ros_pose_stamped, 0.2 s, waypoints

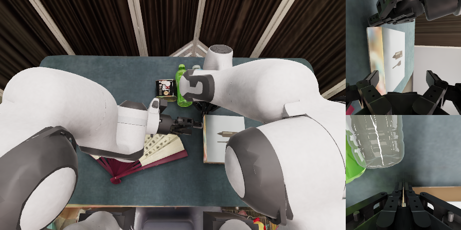R 491 -131 31, -26 0 -96, -2 -100 0, 3. L 385 -81 114, 3 -94 -34, 1 -34 94, 84. Camera 147 -4 846, 37 1 -93, 6 -100 1
right_pose: {position: {x: 0.4906, y: -0.1307, z: 0.0311}, orientation: {x: -0.991, y: 0.011, z: 0.134, w: 0.001}}
right_gripper: {position: 0.0031}
left_pose: {position: {x: 0.3854, y: -0.0806, z: 0.1141}, orientation: {x: 0.818, y: 0.013, z: 0.009, w: 0.575}}
left_gripper: {position: 0.0838}

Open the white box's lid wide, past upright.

right_pose: {position: {x: 0.4861, y: -0.1312, z: 0.0331}, orientation: {x: -0.993, y: 0.011, z: 0.121, w: 0.002}}
right_gripper: {position: 0.0001}
left_pose: {position: {x: 0.3854, y: -0.0808, z: 0.1141}, orientation: {x: 0.818, y: 0.012, z: 0.009, w: 0.575}}
left_gripper: {position: 0.0840}
